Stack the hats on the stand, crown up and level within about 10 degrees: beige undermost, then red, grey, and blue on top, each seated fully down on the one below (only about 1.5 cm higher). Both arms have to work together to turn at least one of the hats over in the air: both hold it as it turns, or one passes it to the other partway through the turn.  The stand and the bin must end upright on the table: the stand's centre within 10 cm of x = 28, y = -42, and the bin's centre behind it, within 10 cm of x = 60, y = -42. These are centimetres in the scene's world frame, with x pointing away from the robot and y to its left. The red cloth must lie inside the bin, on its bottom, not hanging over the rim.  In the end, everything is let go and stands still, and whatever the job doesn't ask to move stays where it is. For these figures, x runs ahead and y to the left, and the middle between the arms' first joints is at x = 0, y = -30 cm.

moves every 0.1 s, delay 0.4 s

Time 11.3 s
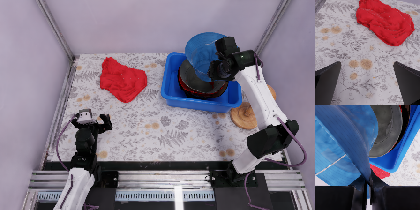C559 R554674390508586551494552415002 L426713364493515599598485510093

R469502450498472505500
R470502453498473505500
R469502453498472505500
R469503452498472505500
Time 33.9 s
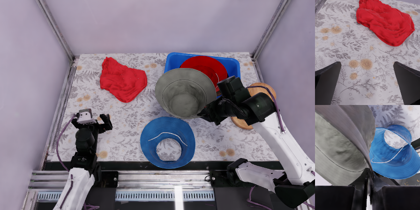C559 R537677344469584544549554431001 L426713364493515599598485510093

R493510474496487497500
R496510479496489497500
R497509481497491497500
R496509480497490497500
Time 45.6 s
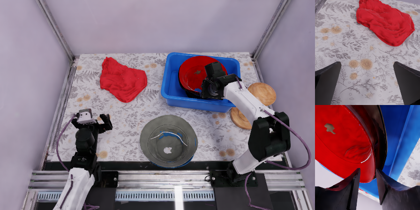C559 R552707394509587548486549414029 L426713364493515599598485510093

R497508497499496501500
R496507497499496501500
R497507497499496501500
R497507497499497500500
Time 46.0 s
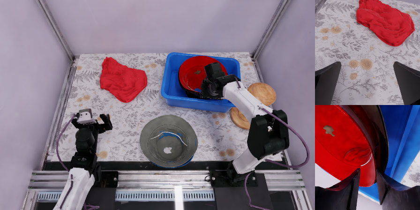C559 R552709395509587548486549414029 L426713364493515599598485510093

R498505498
R499501499
hold
hold
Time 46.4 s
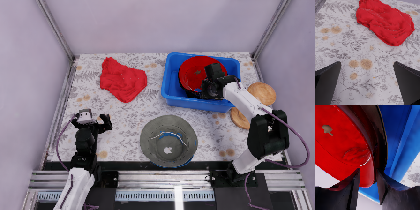C559 R552710395508587548487548414029 L426713364493515599598485510093

R499500499500500500479
R500500499500500500479
R500498500499500500486
R500496502498500501500
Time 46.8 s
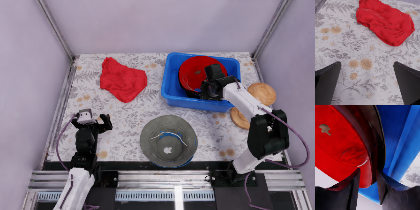C559 R552711394507588548488548413029 L426713364493515599598485510093

R500491505496500501500
R501488507494500501500
R501491507496500501500
R502498505
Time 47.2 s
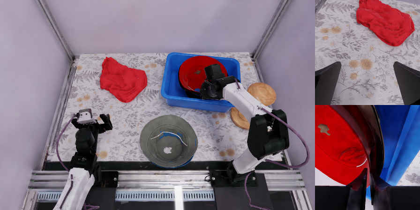C559 R552711394507588547488548413005 L426713364493515599598485510093

R502506502500501500500
R502510503
R502510504
R502509507503501499500
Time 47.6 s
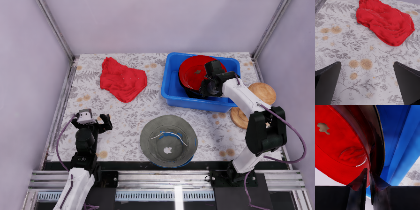C559 R551710396506590544488544411005 L426713364493515599598485510093

R502508509504501499500
R502510510504501499500
R503512509504501499500
R503514509503501499500
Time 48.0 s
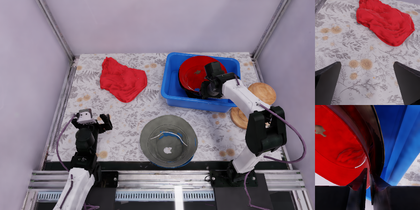C559 R551712394506590543489543410005 L426713364493515599598485510093

R504514507
R504513505
R504512503
R505512503
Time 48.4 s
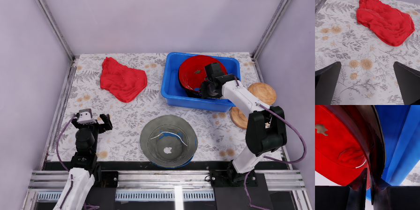C559 R551713396505589546488546412005 L426713364493515599598485510093

R505511502499501498500
R505510502499501498500
R504509501498502498500
R505509501498502498500
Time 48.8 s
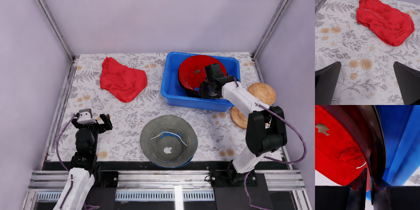C559 R551713397504588548488548413005 L426713364493515599598485510093

R505509501498502498500
R505508501498502498500
R505508500498502498500
R505508500498502498500
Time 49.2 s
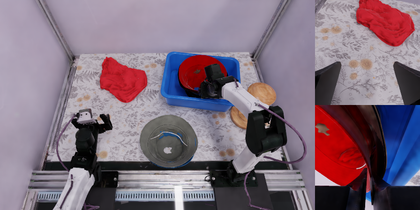C559 R551714397504587548488548413005 L426713364493515599598485510093

R505508500498502498500
R505508500498502498500
R505507500498502498500
R505507500498502498500
R505507500498502498500
R505507500498502498500
R505507500498502498500
R505507499498502498500
R505507499498502498500
R505506499498502498500
R505506499498502498500
R505506499498502498500
R505506499498502498495
R505506499498502498495
R505506499498501498500
R504506498498501498500
R503506498498501498500
R503506498498501498500
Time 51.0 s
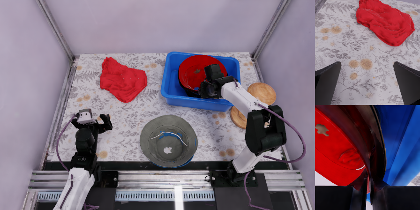C559 R551714398504587548488548413002 L426713364493515599598485510093

R503494498498501498500
R503483497498501498500
R503461498498501498500
R504441497498501498500
R504422497500501498500
R503413496503501499500
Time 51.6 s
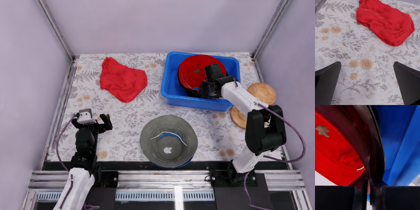C559 R551714398505587548488548413001 L426713364493515599598485510093

R500418482503496499500
R498427466502491498500
R495449451500486498500
R492459441501482499500
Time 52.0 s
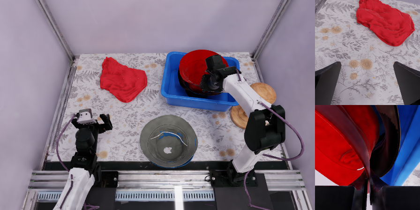C559 R551702400506588547488548413002 L426713364493515599598485510093

R488462441504480502500
R484470439504478503500
R482477440503477503500
R482482444502478503500
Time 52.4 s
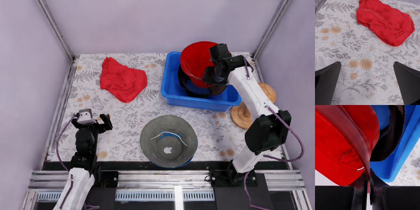C559 R552688396506588547494547412002 L426713364493515599598485510093

R480483444502477504500
R480482444503476504500
R481482447503478504500
R481482446503477504500
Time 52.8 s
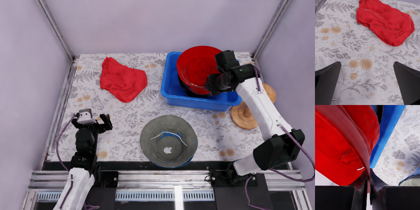C559 R550683381499588548509548413002 L426713364493515599598485510093

R480483445503476504500
R482486450502478504500
R481486448502477505500
R481486447502477505500
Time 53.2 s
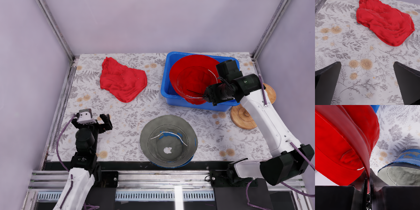C559 R547683369491588546523547415002 L426713364493515599598485510093

R483487452502479505500
R482486449502478505500
R483487449502477504500
R484488453501479504500
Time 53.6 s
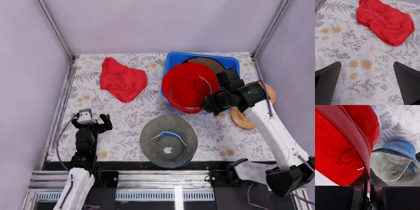C559 R542682355481588543540547422002 L426713364493515599598485510093

R485488451501479504500
R487488453501481505500
R487489453501481505500
R492489464501486505500
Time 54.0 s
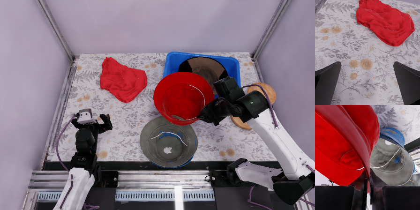C559 R537682344472588539555548431002 L426713364493515599598485510093

R494488469500488505500
R495489472500489504500
R494489471500489504500
R495489472501490505500
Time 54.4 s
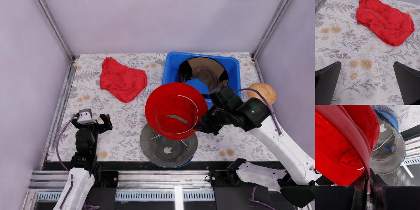C559 R533682333465588533566548442001 L426713364493515599598485510093

R496488476501491505500
R498488478501493505500
R498488479500493505500
R498488479500494505500
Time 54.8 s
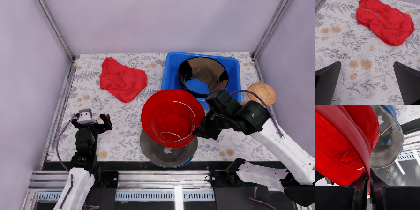C559 R531682327463588529572547448001 L426713364493515599598485510093

R499488480500494505500
R499488482500495506500
R501488486500497506500
R501488488500498506500
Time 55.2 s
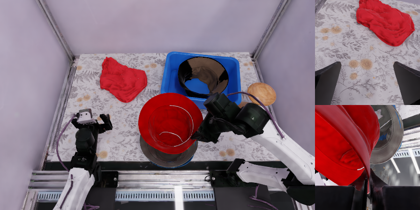C559 R530682324462588527575547453001 L426713364493515599598485510093

R501488488500498506500
R501488488500498505500
R501488488500498505500
R501489489500498505500
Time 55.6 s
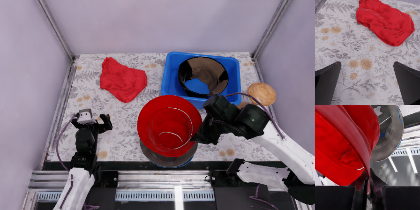C559 R529682322461588526576547455001 L426713364493515599598485510093

R500491493500499504500
R499493497
R498496500
R498496501
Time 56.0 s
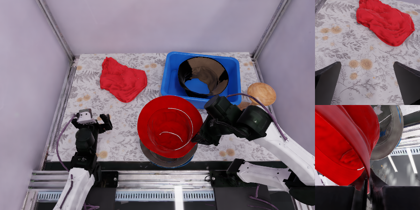C559 R530681321459588526576548456001 L426713364493515599598485510093

R498496502
R498497502
R498498502
hold
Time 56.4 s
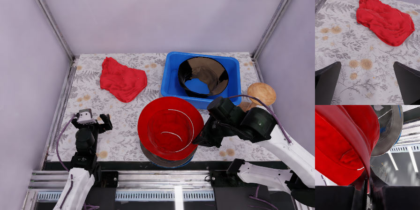C559 R530680319457587525575550456001 L426713364493515599598485510093

hold
hold
hold
hold
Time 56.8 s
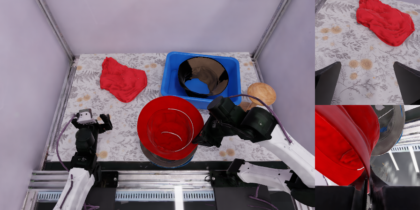C559 R530679319456586525575550456001 L426713364493515599598485510093

R499514500
R498529500
R498538501
R498546502
R495545505
R494539505502500502500
R494536505502500502500
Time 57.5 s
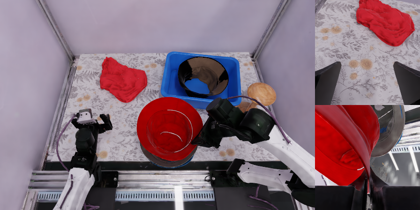C559 R530683319457587524575550456002 L426713364493515599598485510093

R494530506503500503500
R495529505503501503500
R496521504502501502500
R497518504
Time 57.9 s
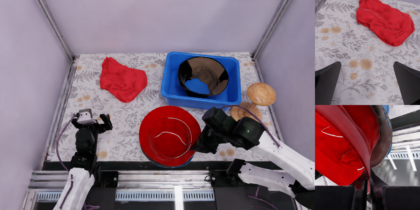C559 R530695318458588523576547455001 L426713364493515599598485510093

R498517504
R500520503
R501518502
R501515502
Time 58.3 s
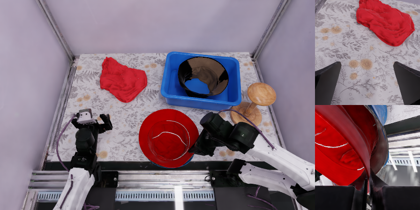C559 R529703318457587524575549456001 L426713364493515599598485510093

R501515502
R502517501
R503517500
R503515500
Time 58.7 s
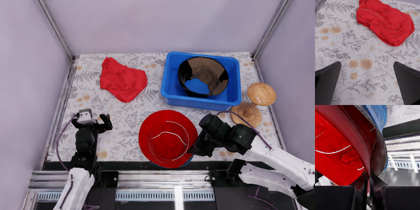C559 R529706319456587524575550456001 L426713364493515599598485510093

R502511501
R502509501
R502509501
R502509501
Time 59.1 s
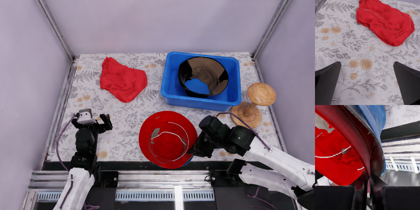C559 R529709319456587524575550456001 L426713364493515599598485510093

R502509501
R502508501
R502506501
R502505501
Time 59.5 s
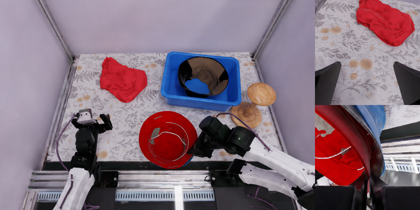C559 R529709319456586524574550456001 L426713364493515599598485510093

R502505501
R501504501
R501504501
R501502501
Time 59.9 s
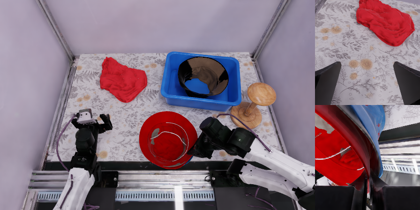C559 R529710319455586525574551457002 L426713364493515599598485510093

R501502501
R501502501
R501501501
hold
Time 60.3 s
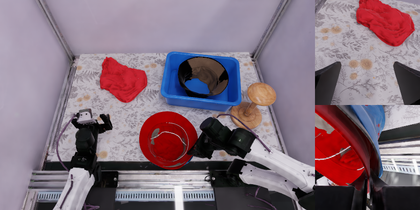C559 R529711319455586525574552457001 L426713364493515599598485510093

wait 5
R502498500501500499514
R503494499501500499509
R510482496501500500508
R517469490
R525459495500503499500
R530451499499506500500
R528464513498511500500
R522479521497513500500
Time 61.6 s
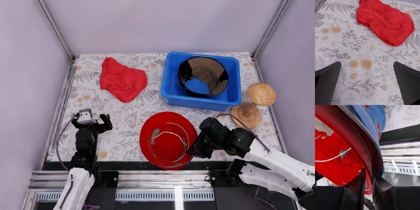C559 R529711319456586526574551456009 L426713364493515599598485510093

R514491516496509501500
R508492519497510502500
R505490525499511503500
R502486525501510505500
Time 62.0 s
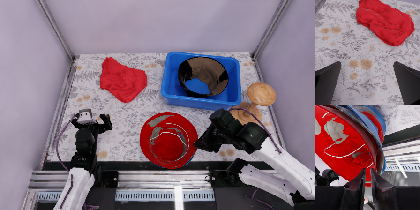C559 R537700325461586534567552447010 L426713364493515599598485510093

R501484533503513505500
R501482539504515506500
R500481536505515506500
R501481540505517506500
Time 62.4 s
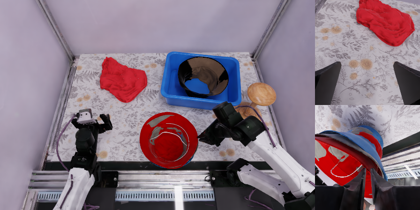C559 R541704333470589534560545434010 L426713364493515599598485510093

R502481542505518505500
R501480539505516505500
R503481543505518505500
R503481544505519505500
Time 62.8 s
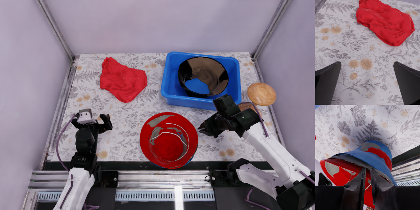C559 R543705342476590537551544426010 L426713364493515599598485510093

R503480540505517505500
R503481543505518505500
R504481544505520504500
R504480540505518504500
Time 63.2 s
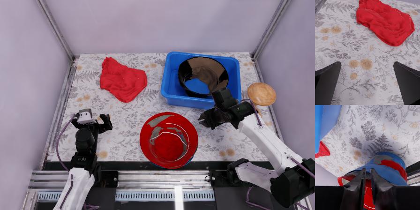C559 R545706354484590541537544418010 L426713364493515599598485510093

R505481543505519504500
R506481540505518504500
R506481539505518504500
R503481529505513504500
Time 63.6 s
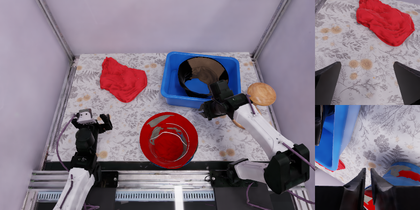C559 R547707366492590544522544413010 L426713364493515599598485510093

R503480524505511504500
R503480521505510504500
R502480522504510503500
R502481520504509503500
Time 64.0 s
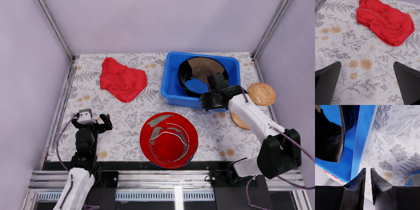C559 R549708378500589545507545411010 L426713364493515599598485510093

R501482517503507503500
R501482513503506503500
R501481513503506503500
R502482512503506503500
